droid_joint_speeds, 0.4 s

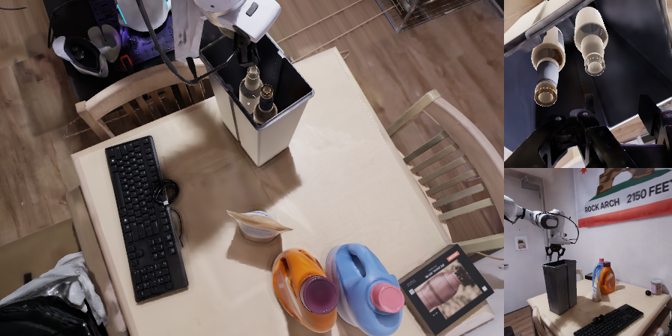R joints -31 -9 39 -111 22 102 -68, 502 161 382, -6 26 -96, -93 34 15, 48. Camera 897 -20 1023, -25 11 -96, 42 91 -1

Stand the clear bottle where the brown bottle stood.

[-0.01, 0.00, 0.01, 0.00, 0.00, 0.01, -0.01, 0.45]
